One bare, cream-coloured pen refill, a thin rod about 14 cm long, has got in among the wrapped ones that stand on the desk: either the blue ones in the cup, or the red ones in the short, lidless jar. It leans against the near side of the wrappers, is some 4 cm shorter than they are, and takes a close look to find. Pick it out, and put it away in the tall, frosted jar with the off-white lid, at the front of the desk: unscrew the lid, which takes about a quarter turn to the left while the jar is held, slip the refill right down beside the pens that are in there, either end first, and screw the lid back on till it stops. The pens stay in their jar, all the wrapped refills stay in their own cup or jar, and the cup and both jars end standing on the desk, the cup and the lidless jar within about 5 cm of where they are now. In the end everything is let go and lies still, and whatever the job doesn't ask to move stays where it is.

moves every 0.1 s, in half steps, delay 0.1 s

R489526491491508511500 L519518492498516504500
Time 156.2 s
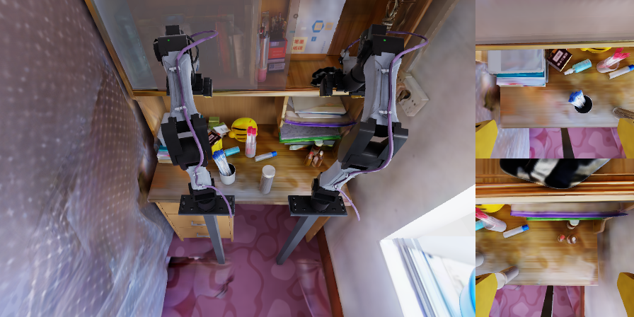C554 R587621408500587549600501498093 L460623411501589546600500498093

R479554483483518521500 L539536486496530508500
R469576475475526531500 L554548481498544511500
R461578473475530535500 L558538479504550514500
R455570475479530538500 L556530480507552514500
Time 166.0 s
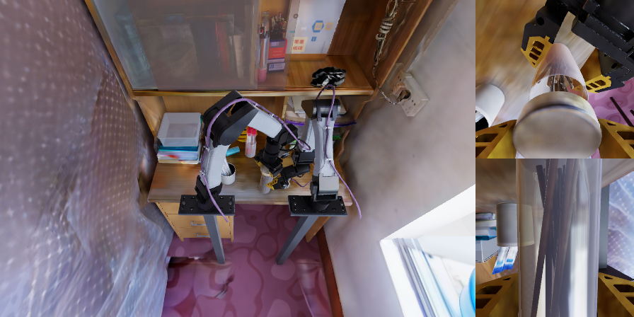C554 R531720381408535485516499401052 L531698380497600499566501425056

L480462492502494499500
L477466491502494499500
L477468491500494500500
L481470493500494500500
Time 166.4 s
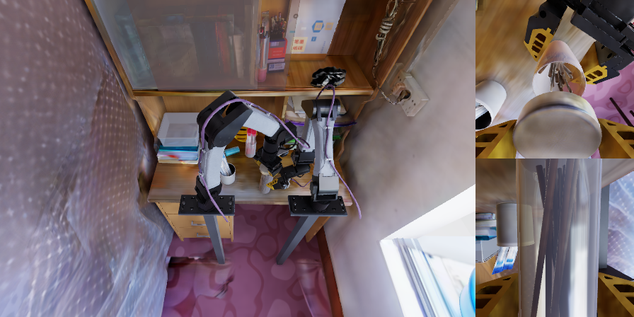C554 R531720381408535485516499401052 L529695379499600500566501425056

L484474498500494500500
L487478499500494500500
L487480499500494500500
L489480498
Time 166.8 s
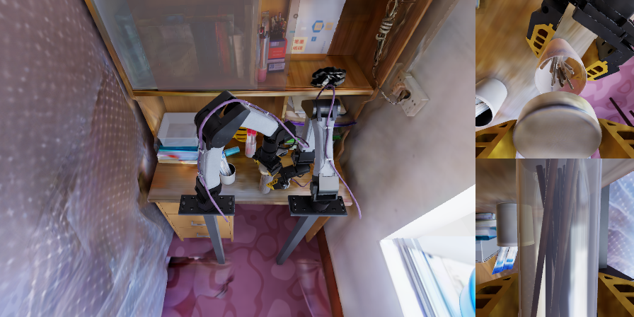C554 R531720381408535485516499401052 L528694379499600500566501425056

L489480498
L492482498
L494488499
L496496498
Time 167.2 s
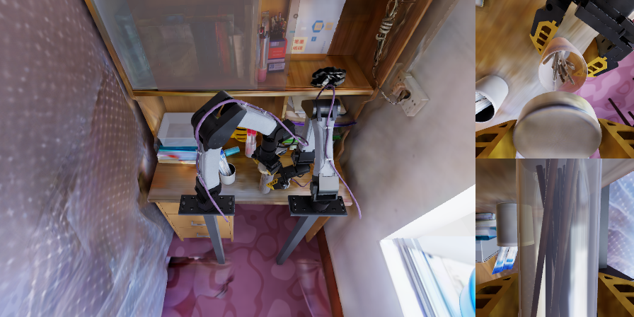C554 R531720381408535485516499401052 L527692379499600501568501426056

hold
hold
hold
L504500502
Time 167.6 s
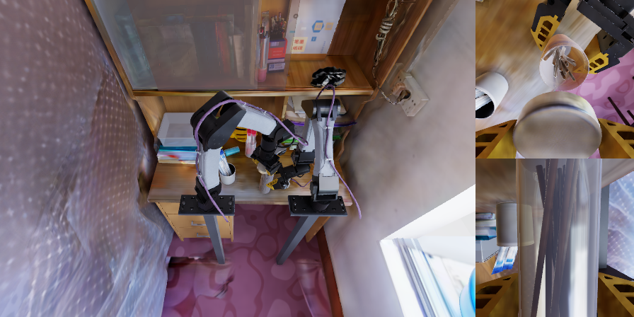C554 R531720381408535485516499401052 L527692378498600500568501427056

L504500502
L504500502
L504500502
hold
L504500502
R500500500500500500540 L473492503
R500500500500500500540 L446484505
R500500500500500500524 L423480503
L412478498
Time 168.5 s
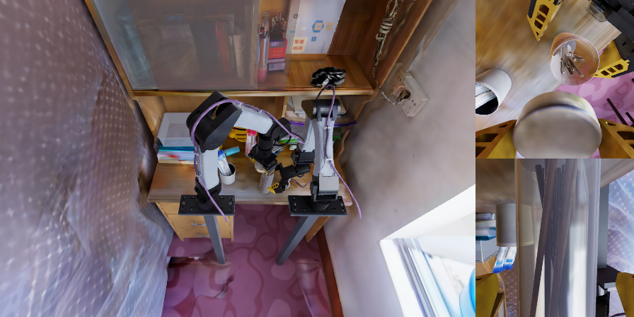C554 R531720381408535485516498401091 L522690380500600501571501429056

L409484493498510504500
L407488489496510505500
R523482506506510498500 L404490489494512506500
R545466511511520498500 L404492489494512506500
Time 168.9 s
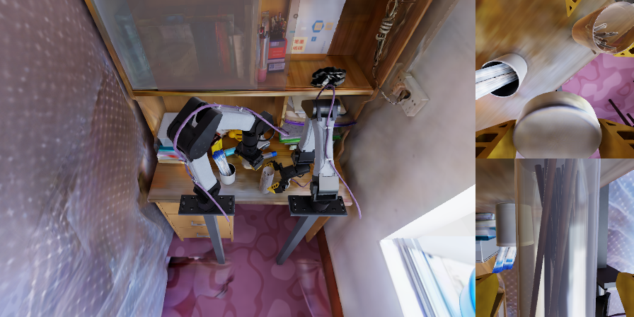C554 R531720381408535485516499401091 L507686381501600502573501431056

R561450517515526497500 L409494488494514506500
R555444519524516493494 L407498487493514504500
R539444512531500492494 L407500487495516503500
R528448503531490489500 L409502486495516503500
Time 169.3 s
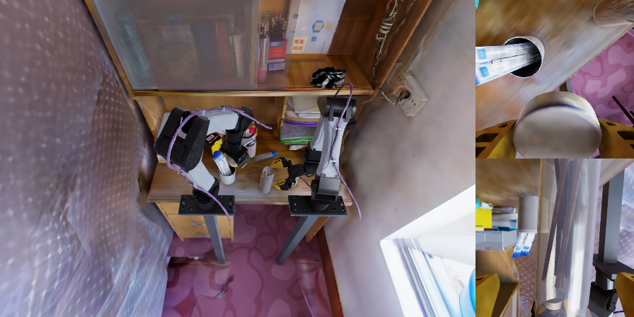C554 R540712385407537500503508400087 L492684382500600502574501433056

R517454496528482489500 L411504484495518503500
R512460492526478488500 L414504485493520504500
R505466489524476489500 L415506487492520503500
R503468493526476488494 L416506486494520502500
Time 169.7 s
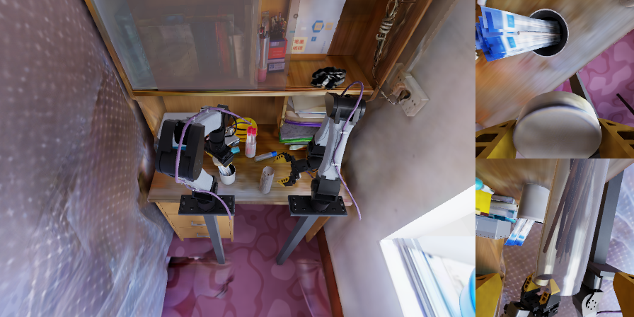C554 R542707384409541497512519403087 L479683382500600502575502433056

R504466502530474487494 L415506487494520502500
R502466506530474487494 L418506485494522502500
R500466507530472487493 L420504488493522500500
R501468504530472487494 L420504491494522499500
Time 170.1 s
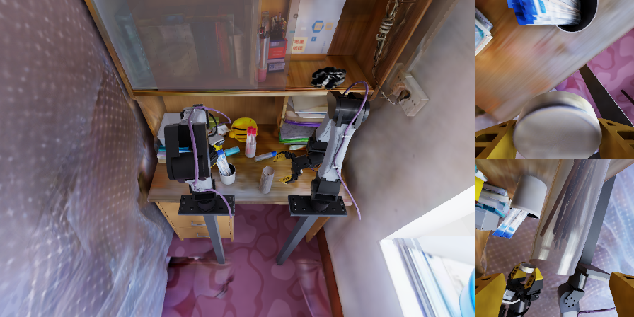C554 R542702383411546492523529407079 L464683382499600502575502434056

R501468504530472487500 L420504495494522499500
R501468504530472487500 L418500503497522499500
R502466506530472487500 L417496512500522500500
R502466506531472489500 L414494516501520502500
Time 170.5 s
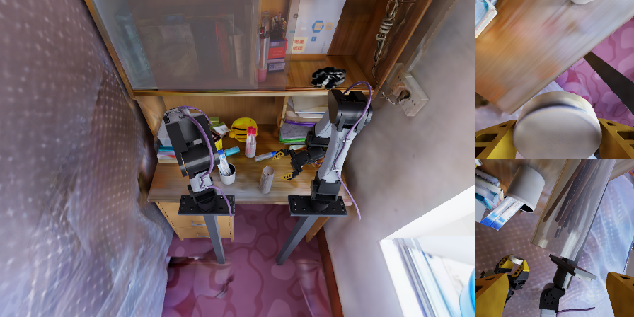C554 R541698382415551487536539415075 L450684379500600498575499433056

R498464508534468487494 L442496517503520501500
R491464508538466485494 L469498518504520502500
R482466512542462484490 L489500517504518502500
R477470515544462483493 L491500515503512501500
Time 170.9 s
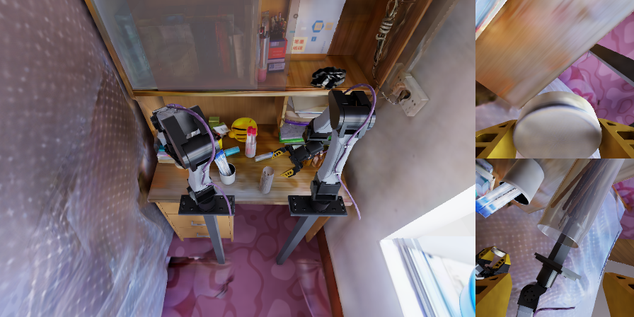C554 R540693382420558482551548429068 L442684379501600498572498431056

R468480521544462483492 L493500514501510502500
R462486525547464484495 L494500516501508502500
R453492534548464485492 L494500513501506502500
R447494547553466486494 L494500509
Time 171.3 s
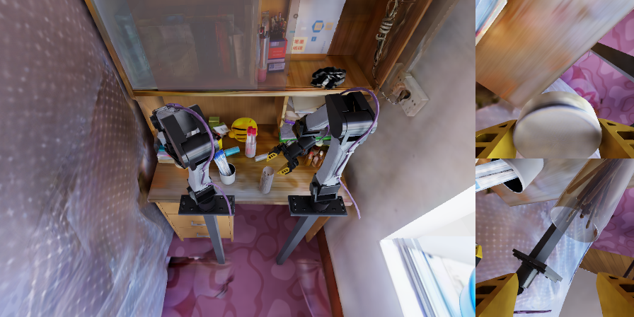C554 R534691380429566475568553449058 L442684380501600498570498428056

R440496558556468487492 L496500505
R436494563559470488495
R436492566560472489492
R432490568561472491494
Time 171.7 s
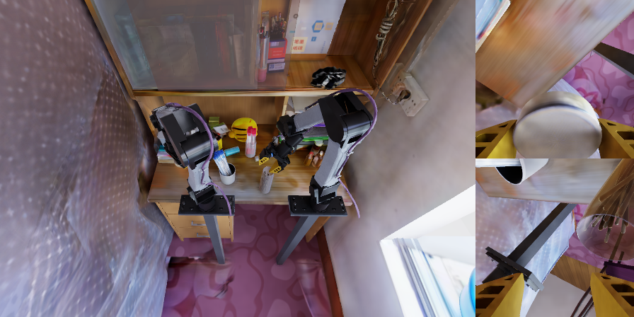C554 R525693380442576472581554479047 L441684381500600499569499427056

R431488569561472494492
R426488570561470494495
R426492570559470495493
R425496568558468493495
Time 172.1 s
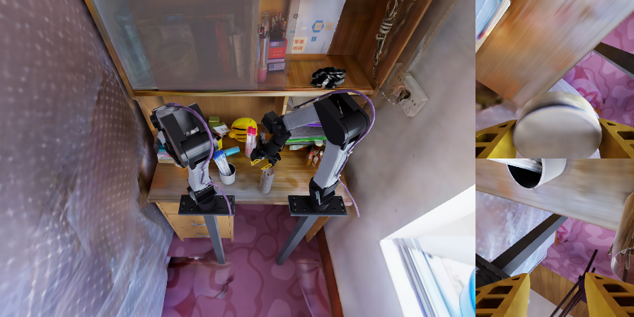C554 R516693383451584478586551504038 L441684381500600499569499427056

R425502568558468493492
R422504568559466495494
R422510568560466496493
R422514571560464496495
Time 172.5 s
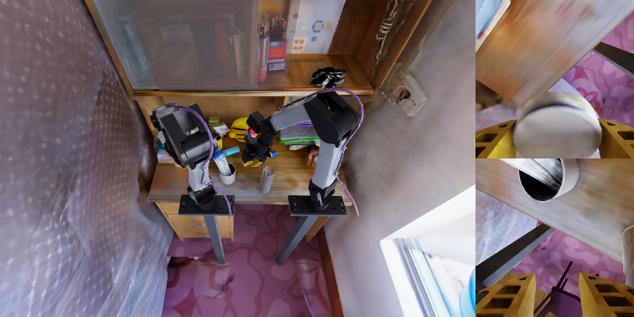C554 R508696385461591485586542529029 L441684381500600499569499427056

R420520572559464499493
R416522577559464499495
R417520574559466502493
R420514572555470504495
